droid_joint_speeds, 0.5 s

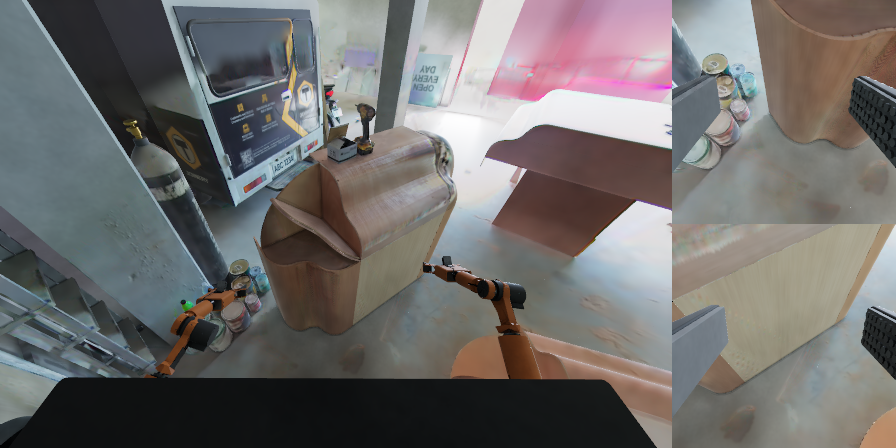R joints 113 -77 -86 -77 18 53 -8, 626 -403 83, 75 0 -66, 0 -100 0, 73. L joints -79 -88 104 -102 16 45 -20, 551 397 28, 75 0 -66, 0 -100 0, 72. Torso joints 240. Base. Camera 51 1 835, 74 0 -68, 0 -100 1

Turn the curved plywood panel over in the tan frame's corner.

[0.00, 0.00, 0.00, 0.00, 0.00, 0.00, 0.00, 0.00, 0.00, 0.00, 0.00, 0.00, 0.00, 0.00, 0.00, 0.00, 0.000, 0.038, 0.030, -0.010]
